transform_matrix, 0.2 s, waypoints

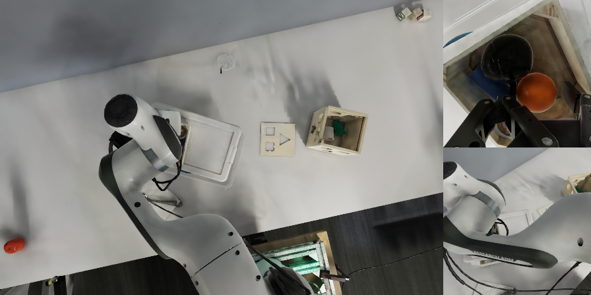R 635 262 155, -4 0 -100, 81 59 -3, 61. Camera 519 84 963, 4 0 -100, -21 -98 -1
matrix: -0.592 0.805 -0.038 0.635 0.806 0.592 -0.003 0.262 0.020 -0.033 -0.999 0.155; gripper: 0.061

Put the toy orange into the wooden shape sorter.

matrix: -0.577 0.817 -0.018 0.632 0.817 0.576 -0.033 0.256 -0.017 -0.034 -0.999 0.154
